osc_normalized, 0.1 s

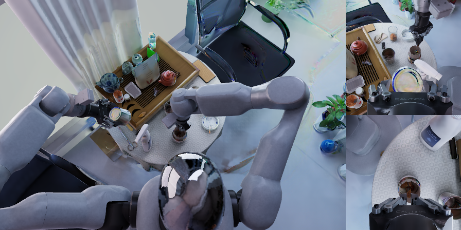R 354 -12 154, -2 1 -100, 79 62 -1, 9. L 354 235 332, 14 -56 -82, -97 -24 0, 70. Camera -10 46 1311, 35 -2 -94, -1 -100 2

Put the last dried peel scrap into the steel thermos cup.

[0.012, -0.008, -0.008, -0.009, -0.007, -0.013, 1.00, 0.000, 0.000, 0.000, 0.000, 0.000, 0.000, 0.01]
